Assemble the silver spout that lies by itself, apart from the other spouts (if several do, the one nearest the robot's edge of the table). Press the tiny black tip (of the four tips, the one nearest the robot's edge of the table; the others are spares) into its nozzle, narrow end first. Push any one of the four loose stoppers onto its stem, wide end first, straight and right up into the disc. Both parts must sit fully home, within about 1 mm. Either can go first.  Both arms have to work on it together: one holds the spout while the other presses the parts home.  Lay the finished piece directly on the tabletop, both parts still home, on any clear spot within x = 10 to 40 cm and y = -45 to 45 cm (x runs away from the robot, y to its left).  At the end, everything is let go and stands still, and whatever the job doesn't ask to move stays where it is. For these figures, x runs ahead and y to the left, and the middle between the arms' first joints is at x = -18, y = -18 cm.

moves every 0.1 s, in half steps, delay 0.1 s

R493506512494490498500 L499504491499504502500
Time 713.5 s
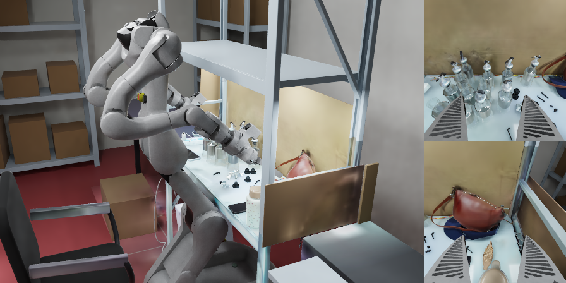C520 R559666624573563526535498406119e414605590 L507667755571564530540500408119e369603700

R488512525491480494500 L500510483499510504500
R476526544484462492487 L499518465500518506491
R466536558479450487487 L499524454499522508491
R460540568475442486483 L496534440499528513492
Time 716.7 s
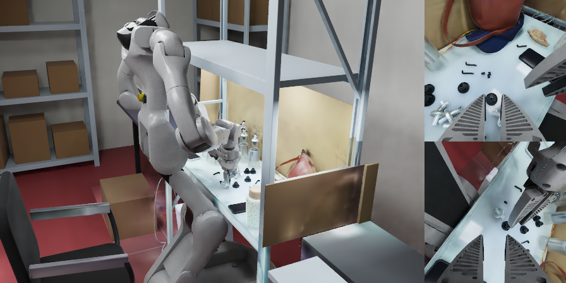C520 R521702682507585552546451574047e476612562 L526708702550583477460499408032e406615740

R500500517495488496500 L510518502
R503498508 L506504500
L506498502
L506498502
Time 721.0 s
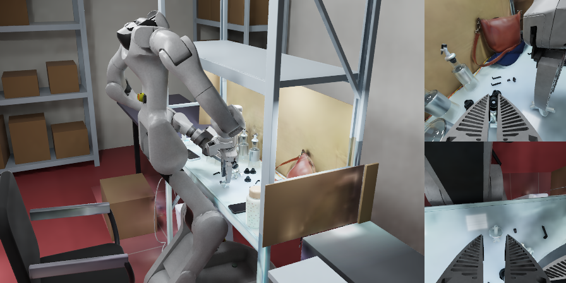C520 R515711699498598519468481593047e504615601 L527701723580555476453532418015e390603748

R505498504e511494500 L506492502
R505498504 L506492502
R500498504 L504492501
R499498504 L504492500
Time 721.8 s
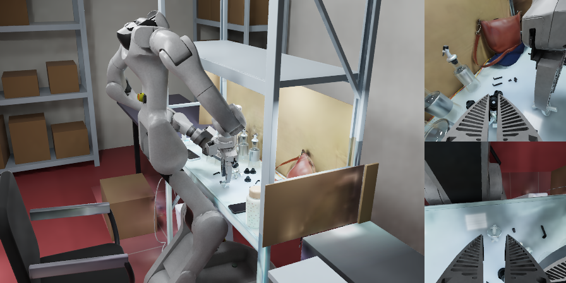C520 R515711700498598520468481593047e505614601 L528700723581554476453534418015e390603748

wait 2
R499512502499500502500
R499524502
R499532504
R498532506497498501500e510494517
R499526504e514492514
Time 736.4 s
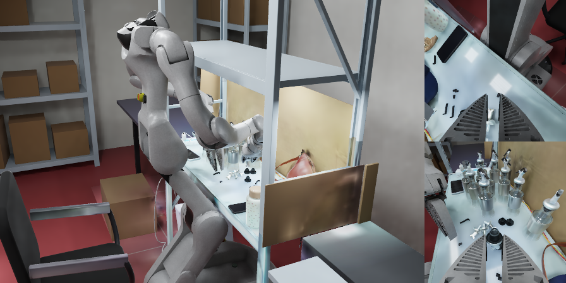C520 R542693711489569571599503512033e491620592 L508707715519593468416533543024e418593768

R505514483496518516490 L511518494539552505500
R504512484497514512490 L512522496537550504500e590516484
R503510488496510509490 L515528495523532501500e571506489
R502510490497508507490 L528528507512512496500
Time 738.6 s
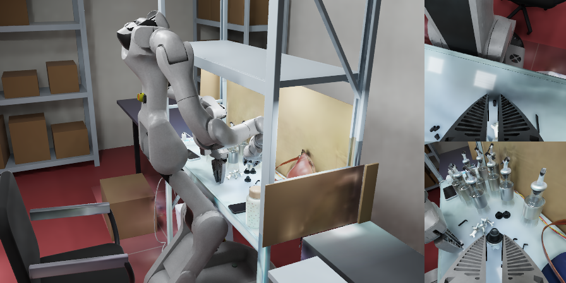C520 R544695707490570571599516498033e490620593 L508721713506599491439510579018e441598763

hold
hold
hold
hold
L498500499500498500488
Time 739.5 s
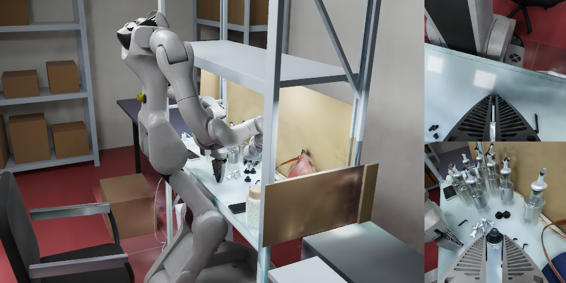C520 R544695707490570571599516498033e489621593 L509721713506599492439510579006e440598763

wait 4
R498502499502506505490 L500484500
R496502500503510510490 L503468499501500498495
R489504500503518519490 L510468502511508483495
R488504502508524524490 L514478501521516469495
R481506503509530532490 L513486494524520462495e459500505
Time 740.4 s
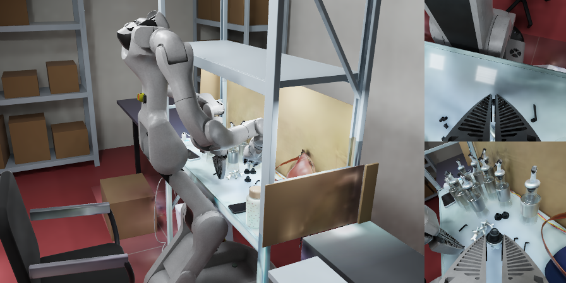C520 R544695708491567574596525489033e486621594 L511716714514599497443511582006e437597764

R478508502509534536490 L516490493525522458495e459504501
R477510504509534538490 L522490500528522457495
R474510505509534538490 L519492497525522458495
R476508506509534538490 L516496491525522458495
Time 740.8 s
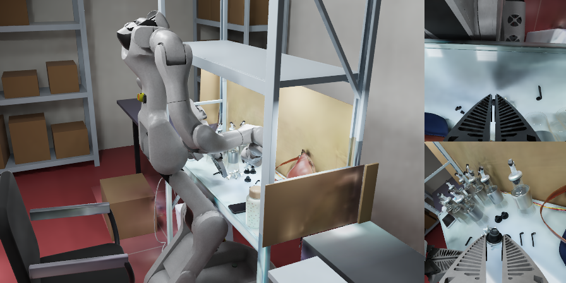C520 R542695708495560580582548469033e478624599 L516714714544589511461508592006e429600763

R474506507511534539490 L515496495528522457495
R476506508511534539490 L514498493525522458495
R473506509511534539490 L516498493525522458495
R475504509511536537490 L517496494525522458495
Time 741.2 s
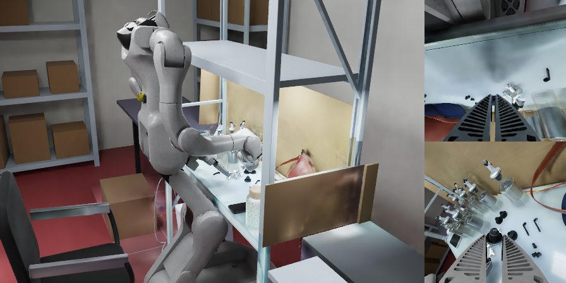C520 R540696708501553585556570455033e468624606 L521712713572567517479498598006e422605758

R475504509511536537490 L519492490524522460495
R476502512511530532490 L520488493520516467495
R480500512508526529490 L521484491515512474495e499526463
R486498509507518520490 L519478490508508486495
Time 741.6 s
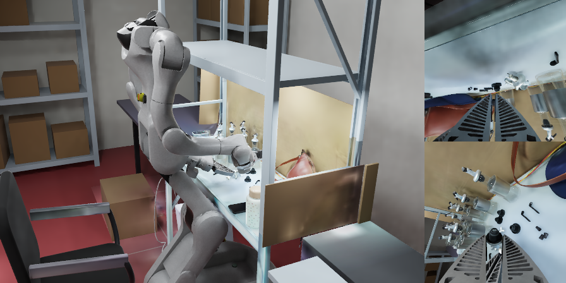C520 R537697708510549587526583450033e459623614 L525709713589543515490486598006e421611751

R487496510506512513490e484496507 L514478491
R495498502502506507490e493500495 L509482495
R499504497 L506490502
L503496503
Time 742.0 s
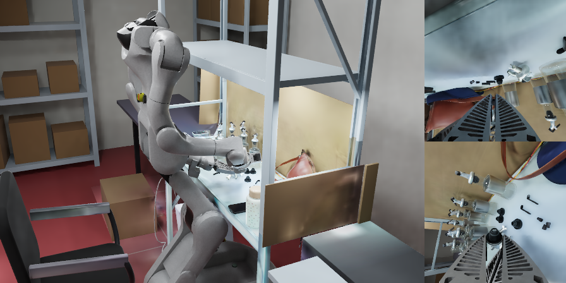C520 R535697710512547587514586451033e456622617 L527706711591540514492485598006e420612750

L503498503
L503498503
L504496501
L502498501
hold
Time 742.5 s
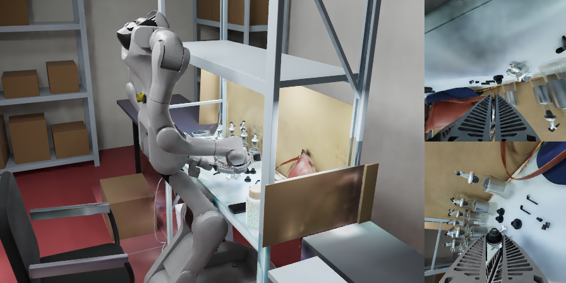C520 R535697710512548587515586451033e456622617 L527706711591539514492484598006e420612750

hold
L501498503
L501496503499500497495
L501496503
L501496498
L501496496
L501496496
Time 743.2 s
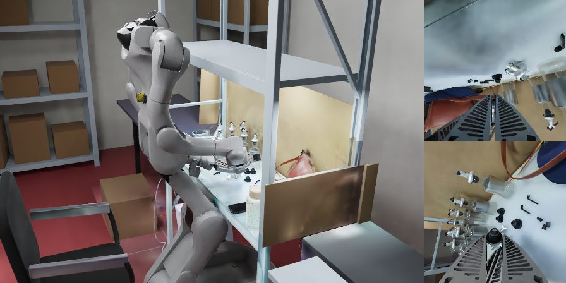C520 R535697710512548587515586451033e456622617 L528705712591538514491484598006e420612750

hold
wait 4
L499500497
L501498498
hold
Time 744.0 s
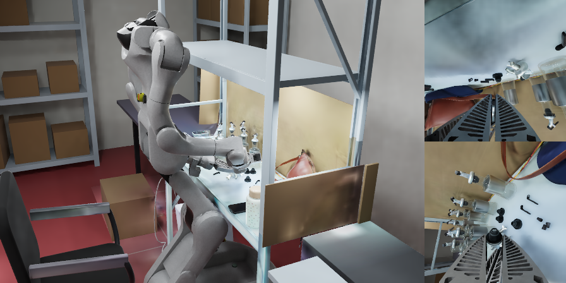C520 R535697710512548587515586451033e456622617 L528705712591538514492485598006e420611750

L501498498
L503498499
hold
L502498501
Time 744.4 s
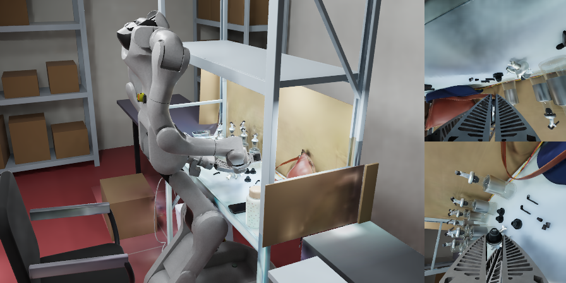C520 R535697710512548587515586451033e456622617 L528704711591538514492485598006e420611750

hold
L502498501
L502496501
L502494501
L502496501
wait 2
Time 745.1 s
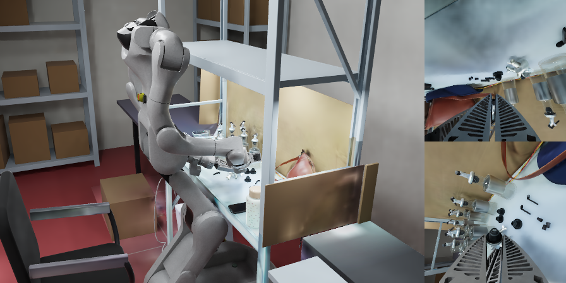C520 R535697710512548587515586451033e456622617 L528704711591539514492485598006e420611751

hold
L502494501
L504492500
L504492500
L504492500
L503494499
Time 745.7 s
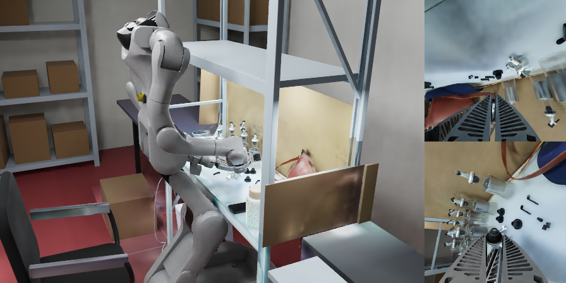C520 R535697710512548587515586451033e456622617 L529703711591539514492485598006e420610751

L503494499
L503494499
L503496499
L503496499
L503496499
L503496499
L503496499
L503496499
L503496499
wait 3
L500498500500500500514
L500500500500500500511
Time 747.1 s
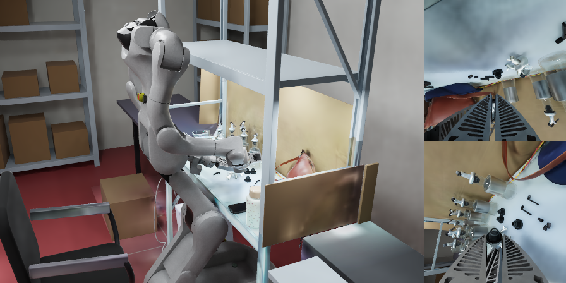C520 R535696710513547587515586451033e456622617 L529702712591539514492485598007e420610752

L498504499500500500509
Re504504484 L493516502
Re504504480 L486524503
L480530501
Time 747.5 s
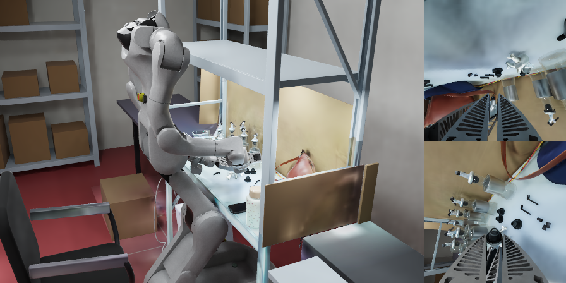C520 R535697710512548587515586451033e456622616 L530702712592538514491485598016e420610751

L455526515500496506500
L434518530499494508500
R500500496498492493490 L435512534499494508500
R498504488495482485490 L445510530499494508500
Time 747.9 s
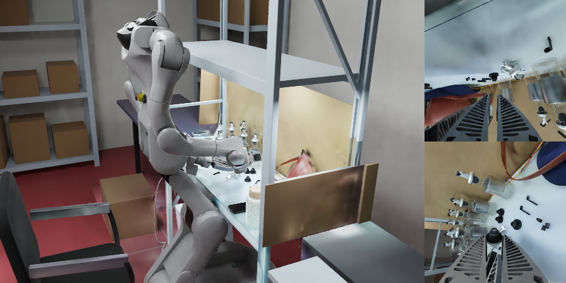C520 R535697710512548587516586451033e457623614 L523703715591539516489485598016e418610752

R502512473488468471490 L466510516500496506500
R507514466481458460490 L479514509
R513516456479454455490 L487514506
R516512455480452453490e568498415 L488514504
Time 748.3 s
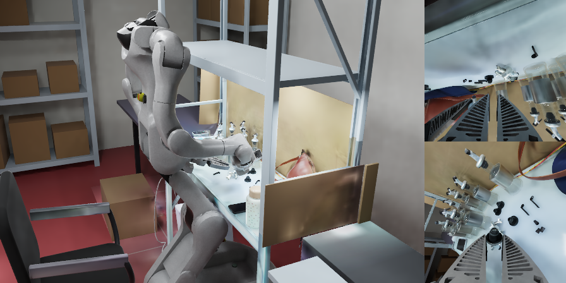C520 R532700705501554584545575451033e463624603 L519703717590540517488486598016e415608754

R516514455478450453490 L488514504
R519514452478450453490 L488514504
R518508455480448453490 L490512504
R517506457480448453490 L492508503
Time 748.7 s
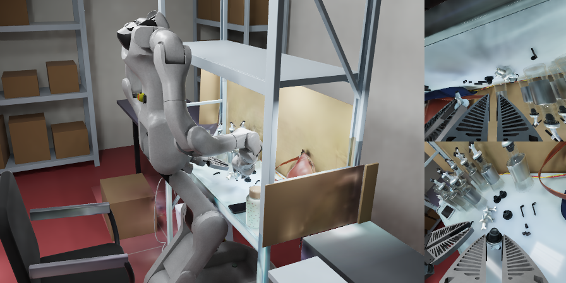C520 R531704697491568573581548465033e475623589 L518703717590541517488486598016e415608754

R518504460480450453490 L495506502
R515502461481450456490
R513502462481448456490
R517500464479448455490
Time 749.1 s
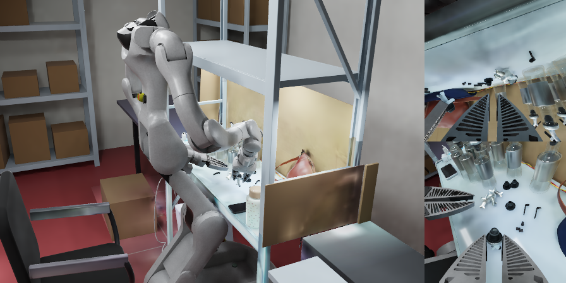C520 R530707689489581558599516495033e486618579 L518704718589541518488485598016e415608754

R516496465480448458490
R518494466480448458490
R518494466478448459490
R514492469478448459490
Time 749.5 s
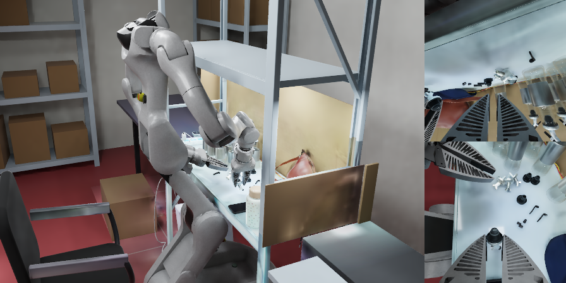C520 R530709681496591540594489534033e495612574 L517704718589541518488485598016e415608754

R518492471479448460490
R517498468479448460490
R517502474480454464490
R512506481482460469490
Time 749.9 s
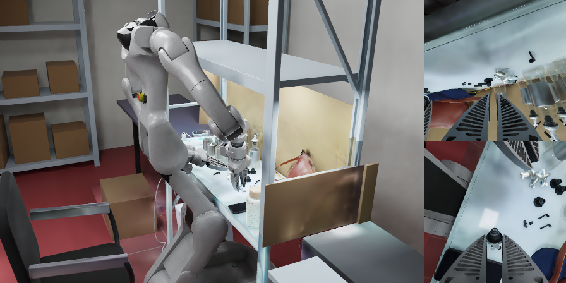C520 R531711673511596526568474568033e502608572 L517704718589541518488485598016e415608754

R512518498490474481490
R510532506497488492490
R510526506
R502516505
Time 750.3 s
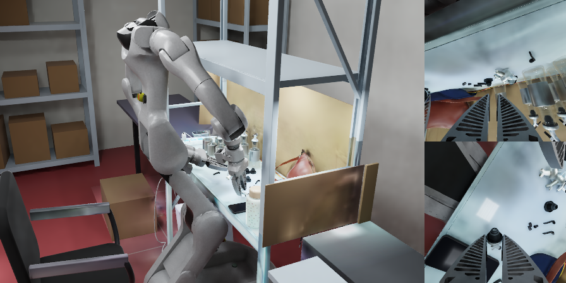C520 R533715672519596522553472580033e504608574 L517704718589541518488485598016e415608754

R500512504
R499512502
R496510500
R494506498
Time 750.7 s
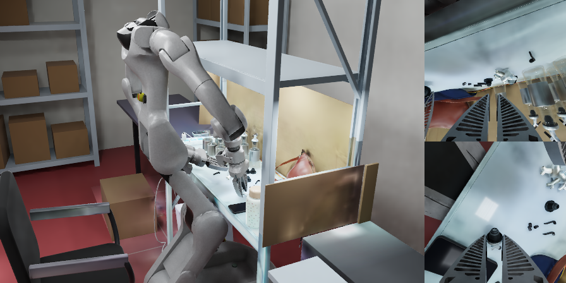C520 R534717673520596522553471580033e504609576 L517704718589541518488485598016e415608754

R493504497
R493504497
R493504497
R493504497
R494504498
R496502499
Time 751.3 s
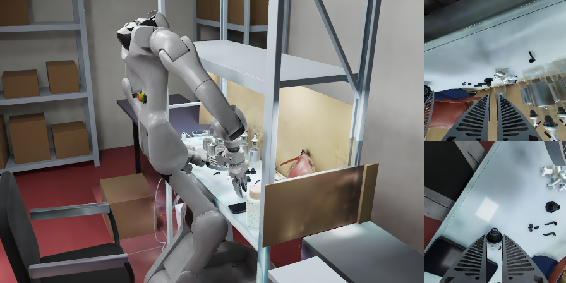C520 R534717673519596522553471580033e504609576 L517704718589541518488485598016e415608754

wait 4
R500504500
R500508500
R501508498500500500505
R500504500
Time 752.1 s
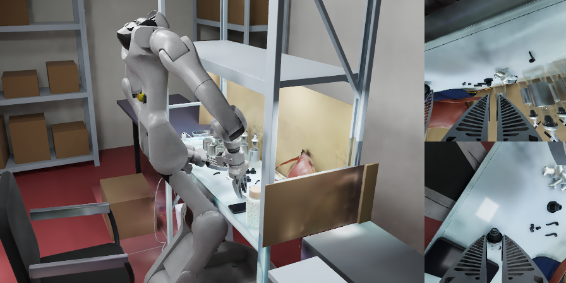C520 R533718673519596522553471580033e504609575 L517704718589541518488485598016e415608754

R500502500500500500515
R500502500500500500515
R500500500500500500510
hold
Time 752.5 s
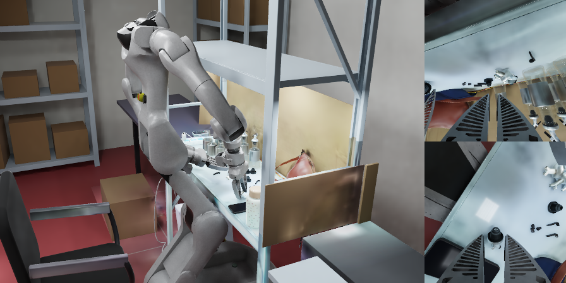C520 R533718673519596522552471580044e503609575 L517704718589541518488485598016e415608754

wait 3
R500498500
R500494500
R496476494
R496462488
R503454486
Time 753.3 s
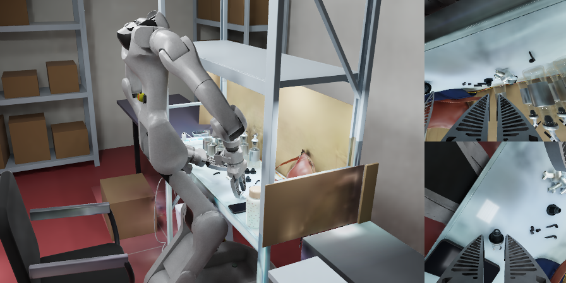C520 R531716673517596522552472580045e504608574 L517704718589542518488485598016e415608754

R507452488
R511470494
R516486498
R515494500
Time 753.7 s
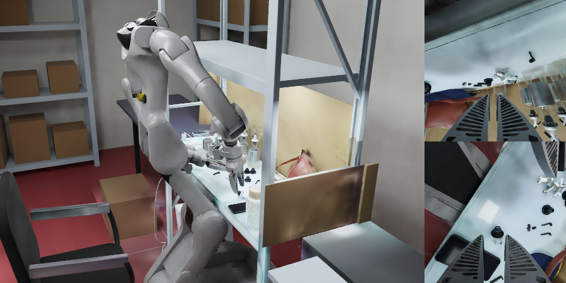C520 R529710671517596522552472581045e504606571 L517704718589542518488485598016e415608754

R513494499
R513494499
R513494499
R511496500
R506498500
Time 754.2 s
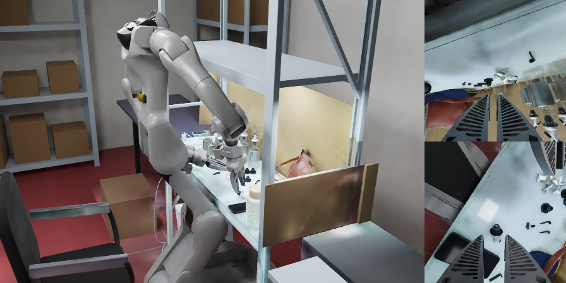C520 R531709671518596522552472580045e504606571 L517704718589542518488485598016e415608754

hold
hold
hold
hold
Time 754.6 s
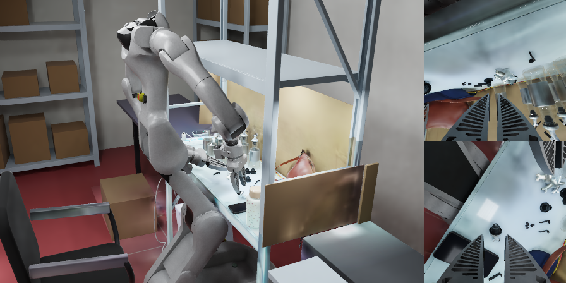C520 R531709671518596522552471580045e505606571 L517704718589542518488485598016e415608754

hold
hold
hold
hold
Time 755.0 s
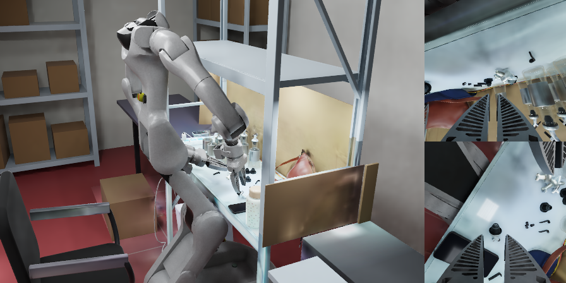C520 R531709671518596522552471580045e505606571 L517704718589542518488485598016e415608754

hold
hold
hold
hold
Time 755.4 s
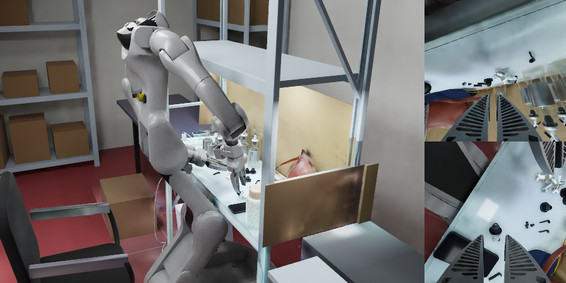C520 R531709671518596522552471580045e505606571 L517704718589542518488485598016e415608754

done
